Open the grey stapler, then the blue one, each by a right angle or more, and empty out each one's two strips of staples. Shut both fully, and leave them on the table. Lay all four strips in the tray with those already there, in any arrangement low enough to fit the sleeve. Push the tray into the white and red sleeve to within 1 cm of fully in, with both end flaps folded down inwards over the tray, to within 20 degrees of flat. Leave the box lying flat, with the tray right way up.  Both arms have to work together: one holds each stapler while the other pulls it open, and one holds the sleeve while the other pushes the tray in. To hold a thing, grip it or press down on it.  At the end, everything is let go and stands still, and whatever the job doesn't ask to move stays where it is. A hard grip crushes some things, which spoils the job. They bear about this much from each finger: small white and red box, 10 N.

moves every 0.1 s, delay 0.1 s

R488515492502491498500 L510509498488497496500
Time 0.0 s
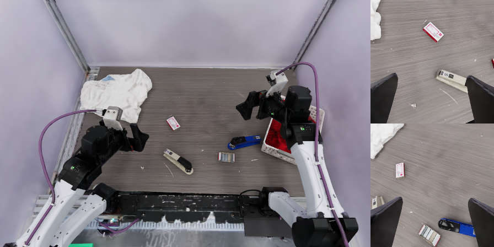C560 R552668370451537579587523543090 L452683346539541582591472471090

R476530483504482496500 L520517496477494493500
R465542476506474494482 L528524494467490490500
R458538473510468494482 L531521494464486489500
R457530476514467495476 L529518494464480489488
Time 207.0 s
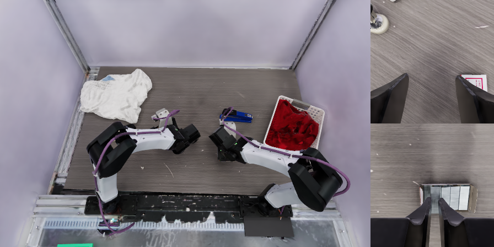C560 R537733346501587549600499500011 L470726368455551573585501552061

R498498502501500500506
R498498502501500501505
R498498502
R498498502
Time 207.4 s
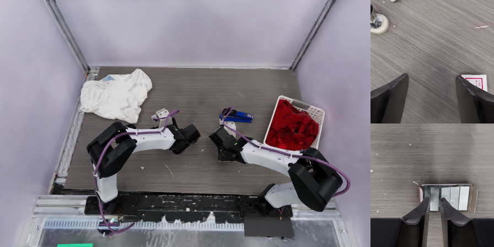C560 R537733346501587549600499500016 L470726368455551573585501552061

R499498501
R499498501
R499498501
R499491501
R499484501
R499474501501500500514
R501468499500500500514
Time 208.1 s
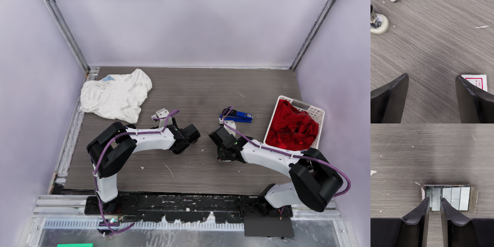C560 R536731347500587550600500500018 L470726368455551573585501552061

R503477497499500499509
R506489494498500497500
R507499492497500496500
R507502493497500497500
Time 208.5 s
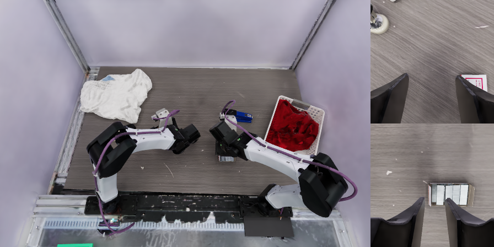C560 R535724348498585552600502500030 L470726368455551573585501552061

R506501496498501498500
R504500497
R503500497
R502499498
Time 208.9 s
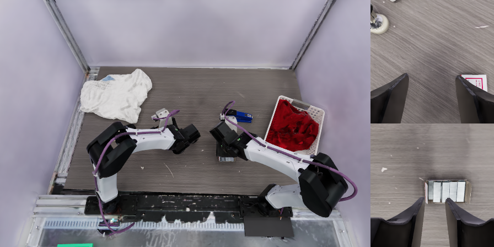C560 R537725347500586550600500500030 L470726368455551573585501552061

hold
hold
R499498501
R499498502
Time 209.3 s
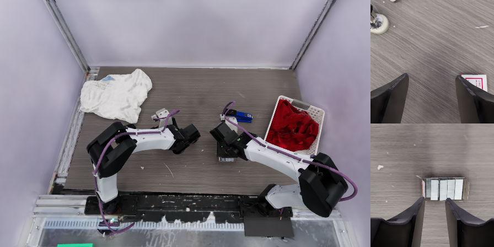C560 R537725346501587549600499500030 L470726368455551573585501552061

R499498502
R499499502
hold
hold
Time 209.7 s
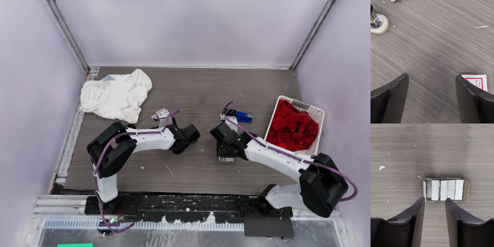C560 R537724347500587550600499500030 L470726368455551573585501552061

hold
R500500500500500500540
R500500500500500500540
R500500500500500500540
R500500500500500500521
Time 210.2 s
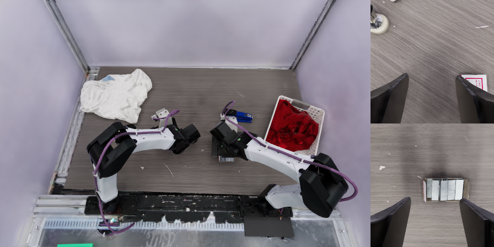C560 R537724347500587550600499500070 L470726368455551573585501552061

R500500500500500500516
R500500500500500500506
hold
hold
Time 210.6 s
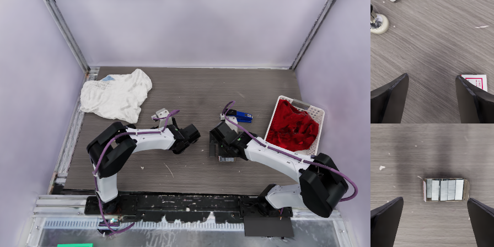C560 R537724347500587550600500500088 L470726368455551573585501552061

hold
R505506500500499504500
R510511500499499509500
R510512499499499509500
R509517495497497508500
R502518495497494507500
R501518494497494506500
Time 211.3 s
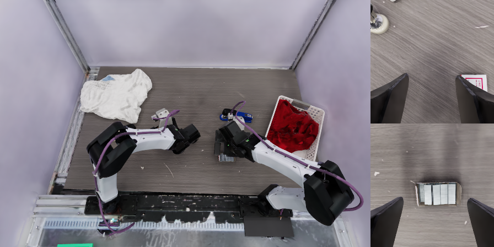C560 R541726348496586551600507496088 L470726368455551573585501552061

R500517495498495505500
R497515495499495504500
R496514495499495503500
R498516495498496501500
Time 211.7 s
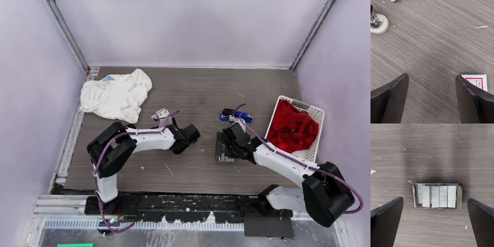C560 R542729347491586550599511498088 L470726368455551573585501552061

R499516496498497501500
R500518495498497500500
R501517494497497500500
R501515493497497500500
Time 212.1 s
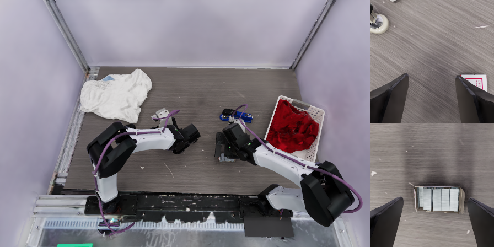C560 R541730348490585551599512499088 L470726368455551573585501552061

R500512494497497500500
R500512493497497500500
R501513492497497499500
R501513492496497499500
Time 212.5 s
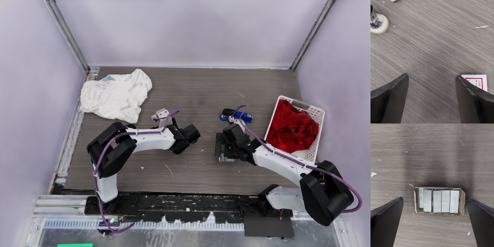C560 R541731348489585551599513499088 L470726368455551573585501552061

R501511493497497499500
R500506496
R500502499
hold
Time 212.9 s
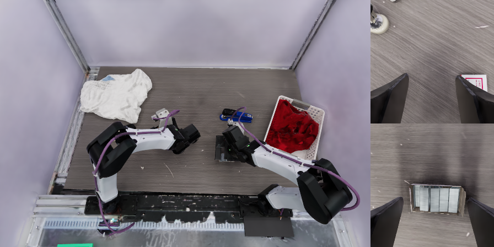C560 R541734346489587548599512501088 L470726368455551573585501552061

hold
hold
hold
R501499500500501500491
R501499500500501500491
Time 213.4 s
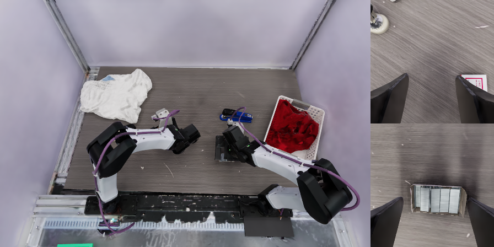C560 R541734346488587549599512502087 L470726368455551573585501552061

R500500499500501500493
R500500499
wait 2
R500499500500501500492
R501499500500501500492
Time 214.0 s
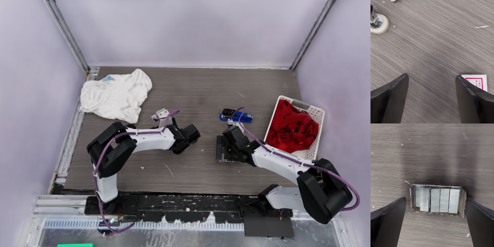C560 R541734346488587549599512502078 L470726368455551573585501552061

R501499500500501500494
hold
hold
hold
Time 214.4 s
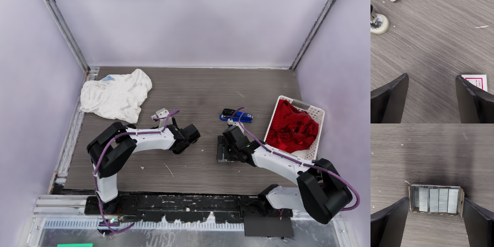C560 R541734346488587549599512502072 L470726368455551573585501552061

R501499500500500499492
R501500500500500499492
R501500500500500499494
hold
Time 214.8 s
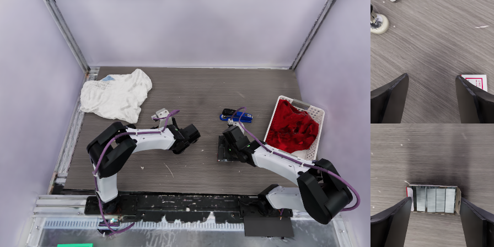C560 R541734346489587549599512501065 L470726368455551573585501552061

hold
hold
R499501500500500497500
R497503499500499494500
R497503500500499494500
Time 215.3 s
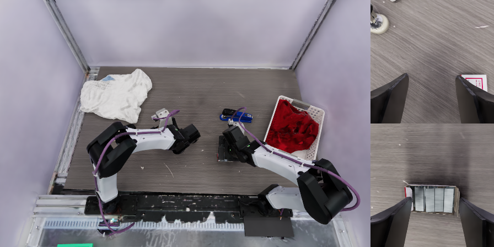C560 R542734346490587549599511501065 L470726368455551573585501552061

R496502501500499496500
R498501500
R498501500
R498501500
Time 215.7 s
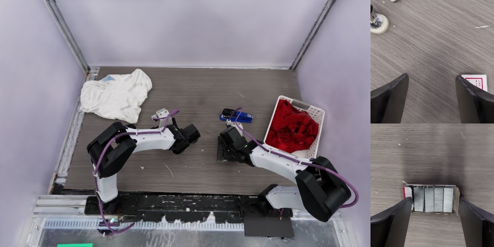C560 R541734346493587549600508501064 L470726368455551573585501552061

R498501500
R498501500
R498501500
R499501500
R499501499
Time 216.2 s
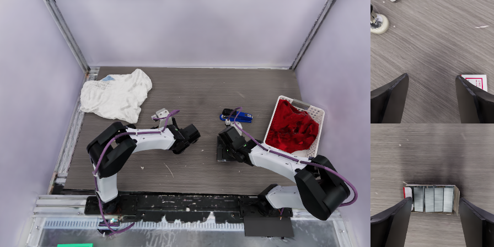C560 R541734346494587549600506501064 L470726368455551573585501552061

hold
R499498499
R499495499
R499495499
R499495499
R499496500
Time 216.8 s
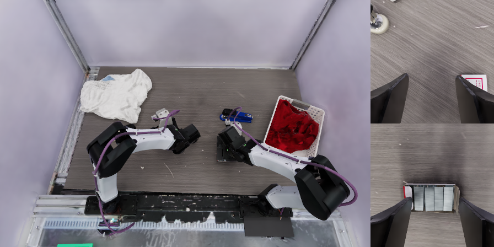C560 R541734346494587549600506501064 L470726368455551573585501552061

R499496501
R499496501500500501520
R499496501500500501520
R499496501500500501514
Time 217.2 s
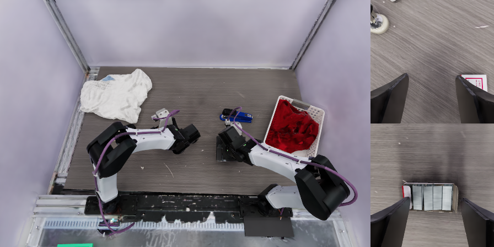C560 R541734346495588548600506501076 L470726368455551573585501552061

R498496502
R498496502
R498497502
R498499501501499495500
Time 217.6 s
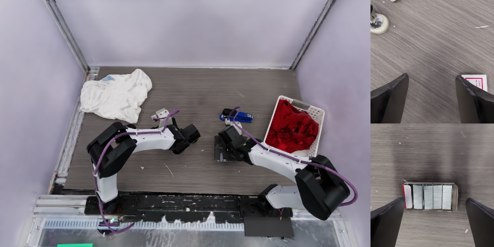C560 R541733346495588548600505501083 L470726368455551573585501552061

R498500501501500490500
R499501501502500484500
R503504500501501480500
R508504500501502483500
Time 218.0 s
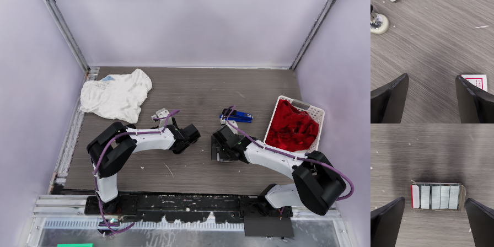C560 R538733346499588548600499504083 L470726368455551573585501552061

R510503500501503488500
R511502501502503493500
R509502500502503495500
R507502500501502496500
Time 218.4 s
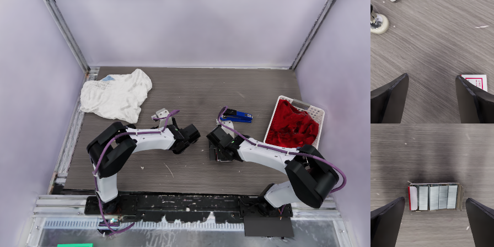C560 R539733346507587548599490503083 L470726368455551573585501552061

R506502500501501496500
R505502499500501497500
R504502499
R503502499
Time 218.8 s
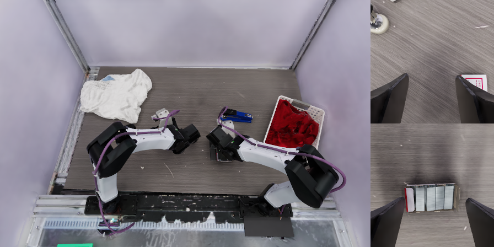C560 R540733346510587549599488502083 L470726368455551573585501552061

R501502499
hold
hold
hold
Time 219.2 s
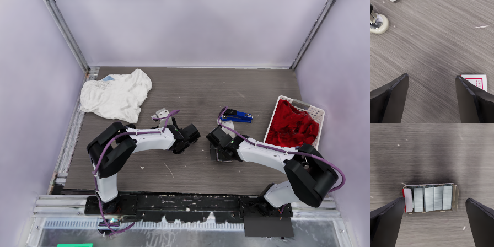C560 R540733346511587549599487502083 L470726368455551573585502552061

hold
R500500499500500500492
R500500499500500500492
R500500500500500500494
hold
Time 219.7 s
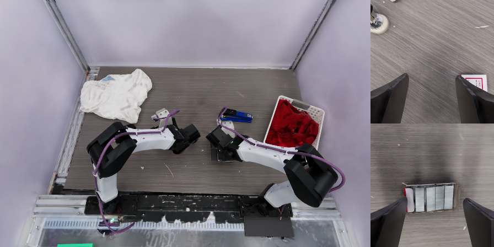C560 R540733346511587549599487502076 L470726368455551573585502552061

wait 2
R501500500500500500493
R501500500500500500493
R501500500500500500495
hold
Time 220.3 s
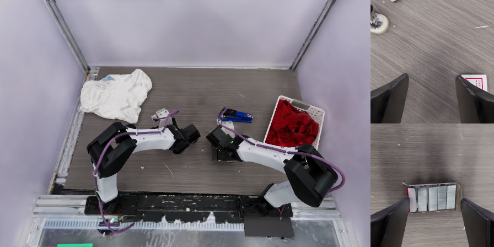C560 R540733346511587549599487502070 L470726368455551573585502552061

hold
hold
R501500500500500500492
R500500500500500500492
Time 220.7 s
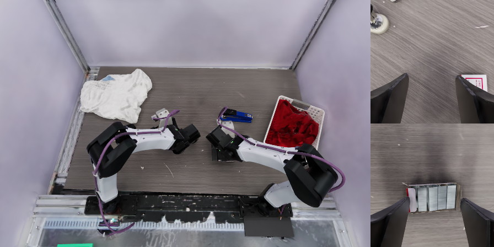C560 R540733346511587549599487502069 L470726368455551573585502552061

R500500500500500500494
hold
hold
hold
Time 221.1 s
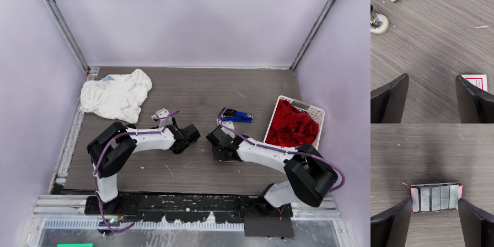C560 R540733346511587549599487502063 L470726368455551573585502552061

R501503500500500501500
R502505501500500503500
R502505500500500503500
R500502501500500503500
R498501500500499503500
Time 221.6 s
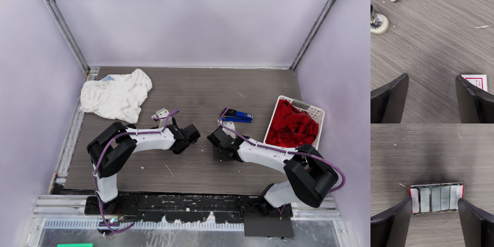C560 R541734346511587549599487501063 L470726368455551573585502552061

R498501500
R498501500
R498501500
R498501500
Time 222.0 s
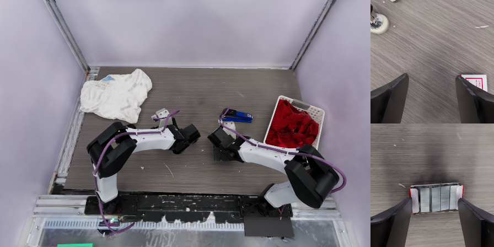C560 R541734346510587549599488501063 L470726368455551573585502552061

R497501500
R498501500
R498501500
R498501500
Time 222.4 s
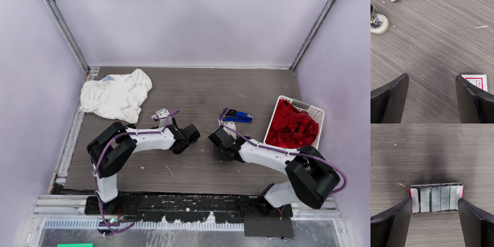C560 R541734346509587549599489502063 L470726368455551573585502552061

R498501500
R498501500
R498501500
R498501500
R498491500500501501505
R498481500500501501505
R498473500500500501505
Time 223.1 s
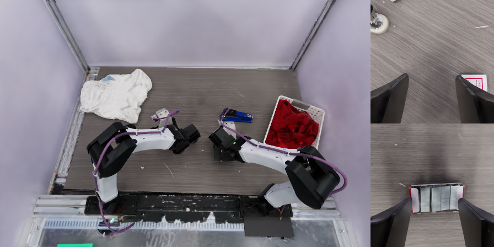C560 R541734346508587549599489502065 L470726368455551573585502552061

R499467501
R501470502503489503500
R505477501505478506500
R508486499507466508500
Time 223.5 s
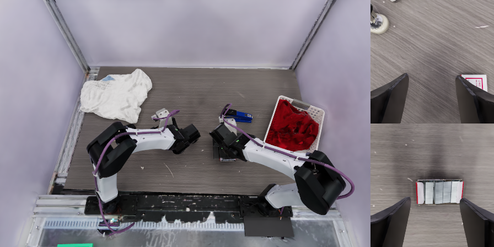C560 R540727346500586551600495508068 L470726368455551573585502552061

R507493498509458509500
R500496500510453510500
R495495502512450512500
R492494503513448513500
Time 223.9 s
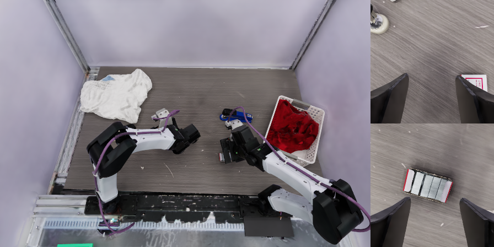C560 R546727345477583552593503536068 L470726368455551573585502552061

R490493501514446514500
R488492500514444515500
R488491497515443516500
R488492495514443517500
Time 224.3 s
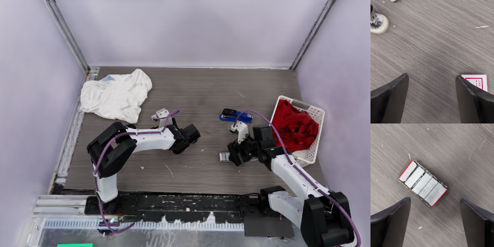C560 R548728346448574543570509570068 L470726368455551573585502552061

R488488494515443519500
R488483495516444520500
R490482493517445522500
R490484490512459518500
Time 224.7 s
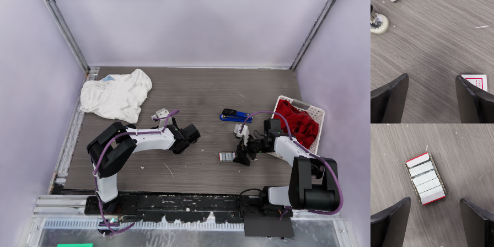C560 R550729346425564517529509595068 L470726368455551573585502552061

R490484488508472515500
R490484487505483511500
R490483489502491508500
R492485493500495507500
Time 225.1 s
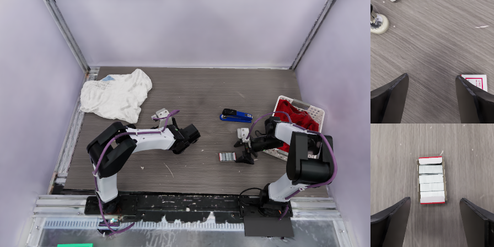C560 R549729345417556501501501600068 L470726368455551573585502552061

R493486496498498506500
R494486497498499505500
R495489497497500504500
R496492496496500503500
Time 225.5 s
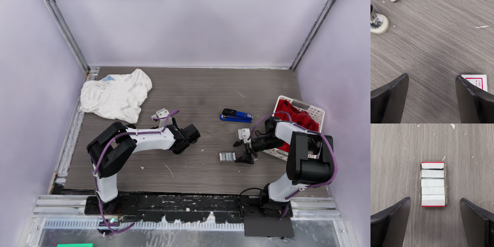C560 R548727345415553499498498600068 L470726368455551573585502552061

R498496495496500502500
R499498497
R500500498
hold
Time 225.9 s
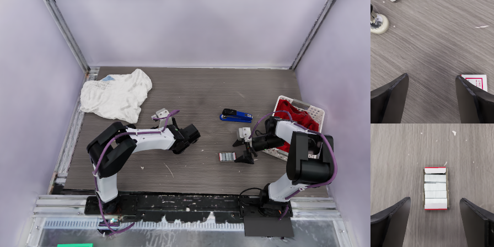C560 R547725344414551498498501600068 L470726368455551573585502552061

hold
R501502501
R501502501
R501502501
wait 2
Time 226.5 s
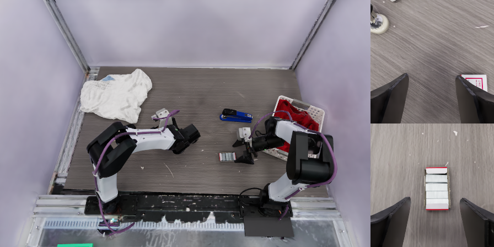C560 R547725343414550497498502600068 L470726368455551573585502552061

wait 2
R499505501 L515500501
R497510502501498499500 L530500501
R496512502 L539499501
R496513500 L539498500
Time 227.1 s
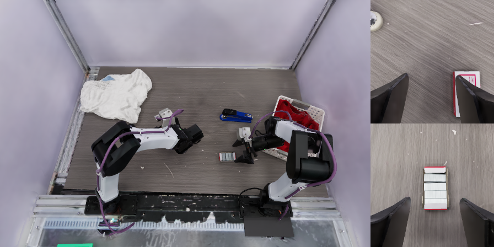C560 R547726344414550498498501600068 L476726369455552573586501551061

R496511499 L528497498
R497510497500498499500 L521497499
R497511495 L517498498
R497510493 L514498498
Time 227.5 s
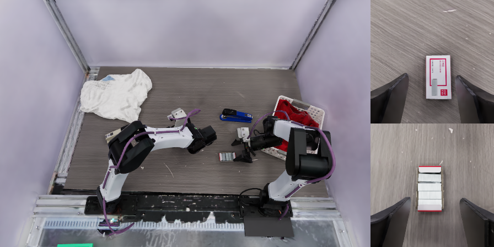C560 R547728346414551498497499600068 L487726369456552574586500551061

R498509493 L511498498
R498510493 L506497499
R498513492 L502497499
R498513491 L500497499
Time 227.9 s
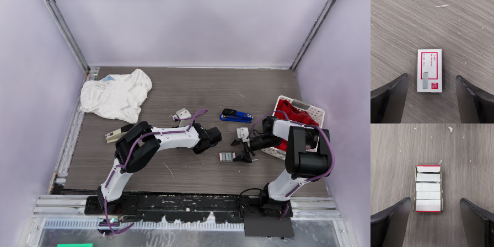C560 R546729346414551498496499600068 L490726369456552573586501552061

R498514491 L501498500
R498514492 L501498500
R498513492 L502498500
R498510492 L501498500
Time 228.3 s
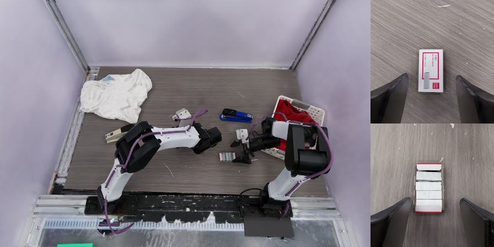C560 R546732346414551497496499600068 L490726369455552573585501552061

R498507492
R498506492
R498505491
R498505491497499499500
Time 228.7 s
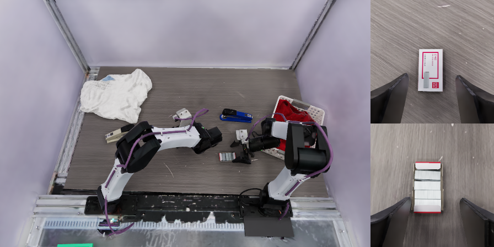C560 R546733346414551498496499600068 L490726368455552573585501552061

R498504492
R499503495
R500502497
R501502499
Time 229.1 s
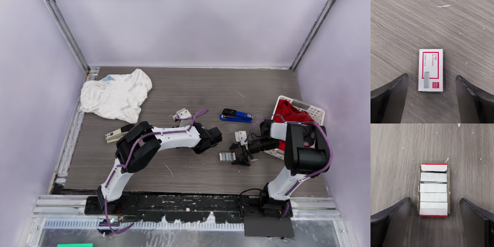C560 R545734344414551496495501600068 L490726368455552573585501552061

hold
hold
hold
hold
